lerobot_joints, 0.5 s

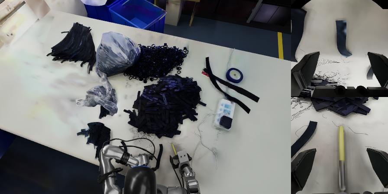R joints 18 -27 -18 -52 33 60 10, 207 -194 49, 74 21 -64, 26 -97 -1, 82. L joints -96 33 -95 -38 13 42 -76, 182 11 51, 13 4 -99, -27 96 1, 82. Camera 37 -22 1091, 48 1 -88, -3 -100 -2
{"right_j1.pos": 18.4, "right_j2.pos": -26.8, "right_j3.pos": -18.2, "right_j4.pos": -52.3, "right_j5.pos": 33.3, "right_j6.pos": 59.5, "right_j7.pos": 10.4, "right_grip.pos": 100, "left_j1.pos": -96.0, "left_j2.pos": 33.5, "left_j3.pos": -95.2, "left_j4.pos": -38.0, "left_j5.pos": 12.9, "left_j6.pos": 42.1, "left_j7.pos": -76.4, "left_grip.pos": 100}

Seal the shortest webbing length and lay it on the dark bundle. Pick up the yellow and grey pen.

{"right_j1.pos": 19.7, "right_j2.pos": -26.8, "right_j3.pos": -11.4, "right_j4.pos": -44.9, "right_j5.pos": 27.6, "right_j6.pos": 50.0, "right_j7.pos": 11.0, "right_grip.pos": 43, "left_j1.pos": -92.9, "left_j2.pos": 30.3, "left_j3.pos": -99.8, "left_j4.pos": -34.3, "left_j5.pos": 15.7, "left_j6.pos": 42.5, "left_j7.pos": -72.9, "left_grip.pos": 51}
